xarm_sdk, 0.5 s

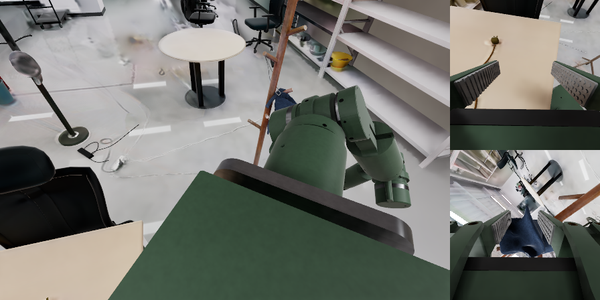R 89 -955 990, 68 -73 0, 49 46 -74, 50. L 393 101 881, 61 -40 -69, -56 -83 -2, 85. Base. Head -65 47. Camera 75 -57 1684, 29 -63 -72, -90 -43 2
right.set_servo_cartesian([88.8, -954.6, 990.4, -90.2, 42.6, -137.2])
right.set_gripper_position(503)
left.set_servo_cartesian([393.0, 100.7, 880.7, -178.7, -46.4, -34.9])
left.set_gripper_position(850)
base.move(0.0, 0.0, 0.0)
head.move(-65.1, 46.9)

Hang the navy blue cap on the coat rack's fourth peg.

right.set_servo_cartesian([39.2, -906.3, 987.9, -90.3, 42.5, -137.3])
right.set_gripper_position(515)
left.set_servo_cartesian([393.1, 100.7, 880.8, -178.8, -46.4, -34.7])
